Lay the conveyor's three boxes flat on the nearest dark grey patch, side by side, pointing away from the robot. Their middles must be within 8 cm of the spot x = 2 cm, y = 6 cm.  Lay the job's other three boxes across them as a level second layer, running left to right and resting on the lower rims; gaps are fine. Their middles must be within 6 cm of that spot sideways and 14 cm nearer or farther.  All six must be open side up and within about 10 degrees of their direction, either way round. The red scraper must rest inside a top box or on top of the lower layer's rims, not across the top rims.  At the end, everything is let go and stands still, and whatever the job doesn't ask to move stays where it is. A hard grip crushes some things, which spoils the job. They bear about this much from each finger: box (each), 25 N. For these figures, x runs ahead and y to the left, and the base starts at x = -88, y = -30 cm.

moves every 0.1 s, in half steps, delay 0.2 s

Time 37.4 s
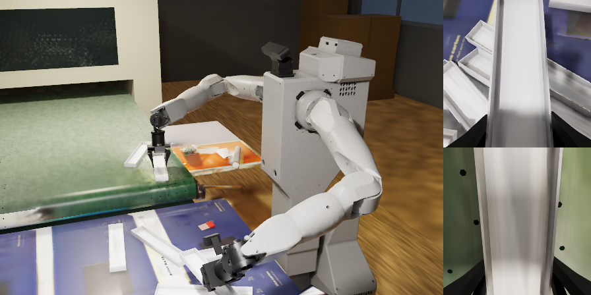C520 R430704744504599484402501481054e492638840 L491702531468574559587499548054e598653560 E500533

R496464499
R496480501
R499494502
R501496503
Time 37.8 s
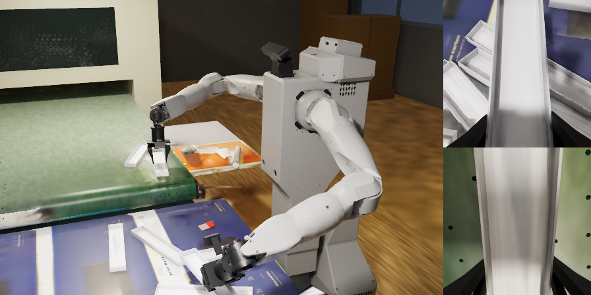C520 R429698743503599483402500481054e492637840 L491702531468574559587499548054e598653560 E500533

R501496503
R501496503
hold
hold
hold
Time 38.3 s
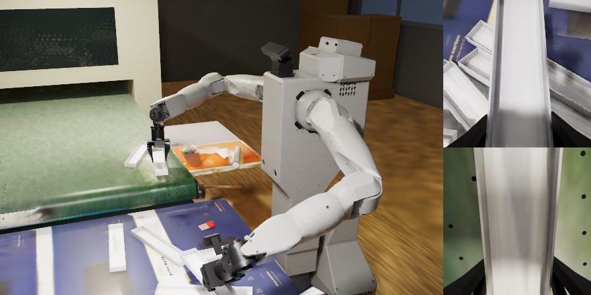C520 R430698743503599484402500481054e492636840 L491702531468574559587499548054e598653560 E500533

hold
R503480497
R505462491500498500500
R517466466500488500500
R525476443499480502500
R535488429499478502500
R539494422497476501500
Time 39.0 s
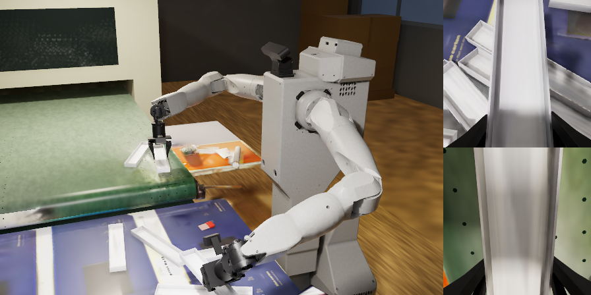C520 R432693740504599485403501477054e490635839 L491702531468574559588499548054e598653560 E500533

R540500427498476499500
R536502432500476500500
R537502430500476500500
R538500426500476500500
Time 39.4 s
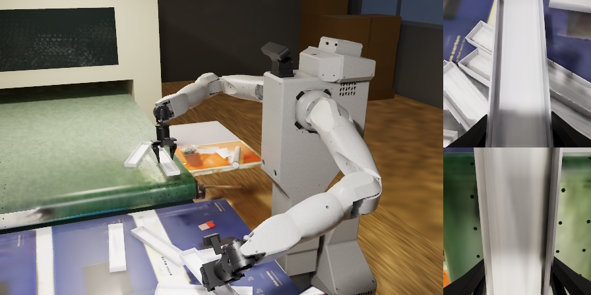C520 R440693727507599485407501463054e484636832 L491702531469574559588499548054e598653560 E500533

R537498428500476500500
R537500428497476501500
R538500426497476501500e468514448
R539502430500476500500
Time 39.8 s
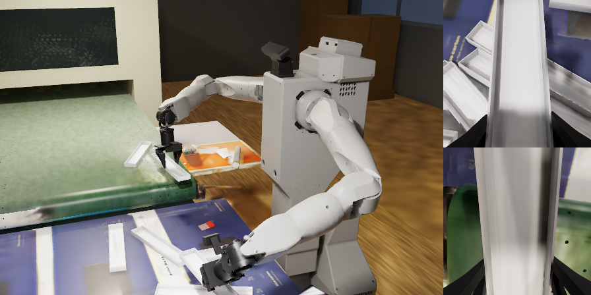C520 R447693714509599486414501449054e478637824 L491702531469574559588499548054e598653560 E500533

R541504429501476498500
R540504427498476499500
R539504429500476500500
R539504429500476500500
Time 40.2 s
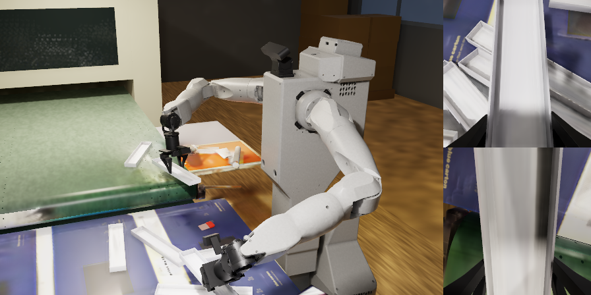C520 R454693701511599487423500437054e473639814 L491702531469574559588499548054e598653560 E500533

R539506429500476500500
R535504429497478501500
R535504429498478499500
R537506430500476500500
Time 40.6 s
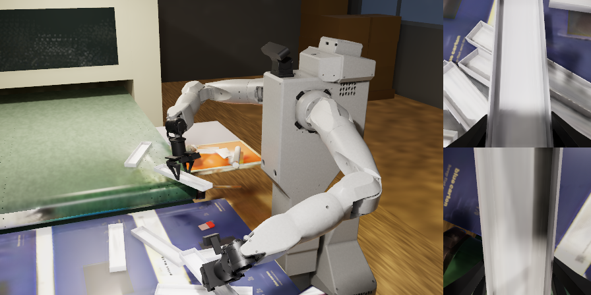C520 R462695688513599489433500426054e467640802 L491702531469574559588499548054e598653560 E500533

R537510430500476500500
R539510429500476500500
R539510429500478500500
R539510430500478500500
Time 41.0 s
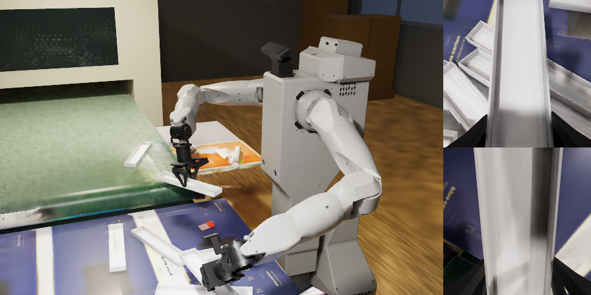C520 R469696676515599491445500416054e464641789 L491702531469574559588499548054e598653560 E500533

R539512430500478500500
R538514432500478500500
R538516432500478500500
R540516433498476499500
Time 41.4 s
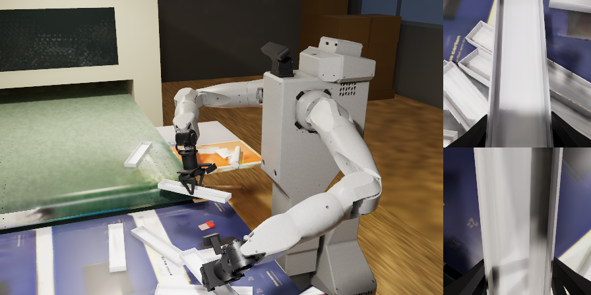C520 R475699663515599493457500410054e462642776 L491702531469574559588499548054e598653560 E500533

R539516430498476499500
R540518433500478500500
R541520431500478500500
R543520432500478500500e513524420
